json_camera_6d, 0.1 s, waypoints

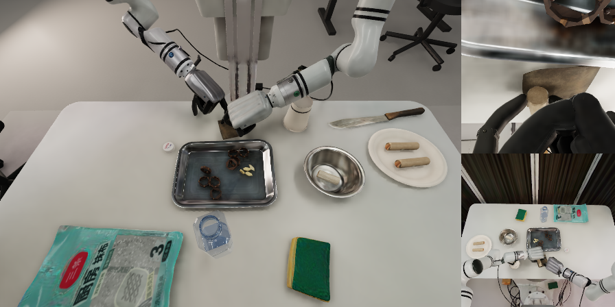R -70 -116 617, 4 43 90, 92 32 -20, 83, tips -42 75 135, -52 144 140, -39 71 78, -49 76 61, -64 78 50. L 27 -87 592, -19 2 98, -96 18 -19, 21, tips 19 96 118, 42 116 141, 33 73 79, 47 77 69, 61 81 58. Camera 469, -4 -54 -84
{"right": {"position": [-0.070, -0.116, 0.617], "rotation": [0.378, -0.841, 0.387, 0.925, 0.324, -0.200], "gripper": 0.083, "thumb": [-0.042, 0.075, 0.135], "index": [-0.052, 0.144, 0.140], "middle": [-0.039, 0.071, 0.078], "ring": [-0.049, 0.076, 0.061], "little": [-0.064, 0.078, 0.050]}, "left": {"position": [0.027, -0.087, 0.592], "rotation": [0.185, 0.983, 0.015, -0.963, 0.184, -0.195], "gripper": 0.021, "thumb": [0.019, 0.096, 0.118], "index": [0.042, 0.116, 0.141], "middle": [0.033, 0.073, 0.079], "ring": [0.047, 0.077, 0.069], "little": [0.061, 0.081, 0.058]}}

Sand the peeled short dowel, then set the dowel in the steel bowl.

{"right": {"position": [-0.070, -0.117, 0.617], "rotation": [0.379, -0.842, 0.384, 0.925, 0.328, -0.194], "gripper": 0.090, "thumb": [-0.042, 0.075, 0.135], "index": [-0.052, 0.144, 0.140], "middle": [-0.039, 0.071, 0.078], "ring": [-0.049, 0.076, 0.061], "little": [-0.064, 0.078, 0.050]}, "left": {"position": [0.028, -0.083, 0.589], "rotation": [0.172, 0.985, 0.015, -0.968, 0.171, -0.185], "gripper": 0.000, "thumb": [0.019, 0.095, 0.119], "index": [0.042, 0.116, 0.141], "middle": [0.033, 0.073, 0.079], "ring": [0.047, 0.077, 0.069], "little": [0.061, 0.081, 0.058]}}
